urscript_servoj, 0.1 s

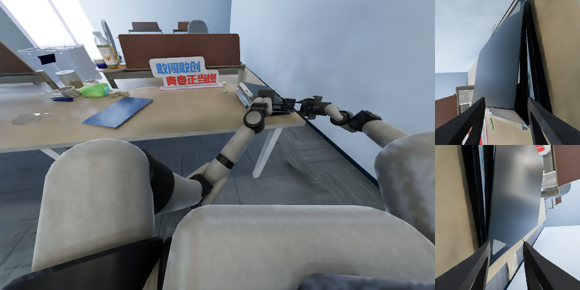R joints -22 63 -11 -86 -8 -34 -26, 637 -335 73, 78 53 -34, 43 -6 90, 34. L joints -11 -12 -42 -108 -88 22 -58, 610 -175 102, 78 -47 -42, -45 5 -89, 46. Torso joints 409. Base. Camera 64 62 383, 69 0 -72, 0 -100 0
servoj([-0.3917, 1.0949, -0.1833, -1.4965, -0.1347, -0.5864, -0.4572]) # right
rq_move(158) # right
servoj([-0.1939, -0.2066, -0.7255, -1.8917, -1.5402, 0.3797, -1.0096]) # left
rq_move(124) # left
set_torso([0.409])
set_base([0.000, 0.000, 0.0000])

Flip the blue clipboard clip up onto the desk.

servoj([-0.3808, 1.1102, -0.1835, -1.5037, -0.1216, -0.5865, -0.4538]) # right
rq_move(157) # right
servoj([-0.1896, -0.2032, -0.7361, -1.9026, -1.5462, 0.3868, -1.0156]) # left
rq_move(123) # left
set_base([0.000, 0.000, 0.0007])
